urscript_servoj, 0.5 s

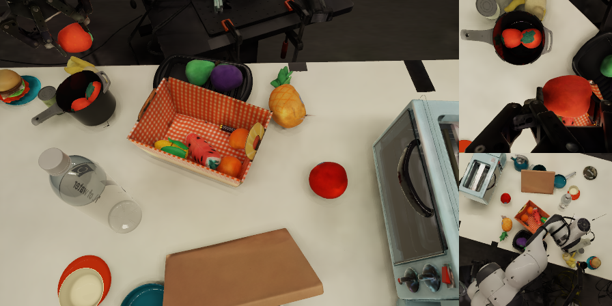R joints -49 13 -9 -112 5 117 -75, 312 -469 252, -6 12 -99, -26 96 13, 51. Camera 806 -366 631, -42 16 -89, 38 92 -2
servoj([-0.8467, 0.2311, -0.1570, -1.9573, 0.0831, 2.0461, -1.3018])
rq_move(106)

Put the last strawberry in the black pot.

servoj([-0.9298, 0.3769, -0.1892, -1.8805, 0.1566, 2.0988, -1.3757])
rq_move(221)
